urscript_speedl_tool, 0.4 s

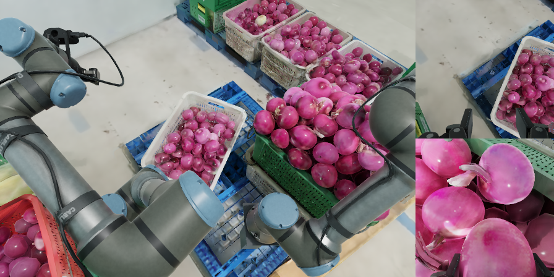R 729 792 540, -64 77 -7, 74 58 -36, 70. L -395 586 554, 0 89 46, 100 -1 2, 50. Camera 1496, -1 87 50, 100 1 0

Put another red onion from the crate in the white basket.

speedl(in_tool([-0.016, -0.034, -0.046, 0.00, 0.00, 0.00]), a=5) # right
rq_move(168) # right
speedl(in_tool([0.000, 0.000, 0.000, 0.00, 0.00, 0.00]), a=5) # left
rq_move(110) # left
